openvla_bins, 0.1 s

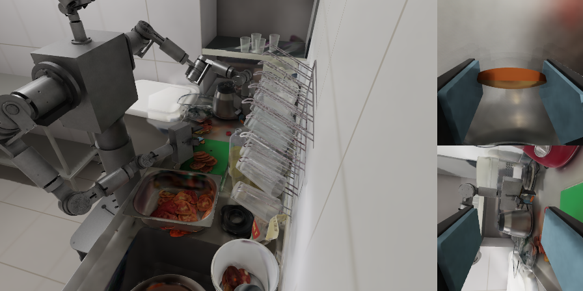R -83 -51 1139, 64 -37 67, 3 88 47, 46. L 142 -142 1516, 0 78 63, -52 -54 66, 44. Camera 888, 0 -78 -63

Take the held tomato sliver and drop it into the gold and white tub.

128 128 128 128 128 128 141 126 131 122 128 128 128 135
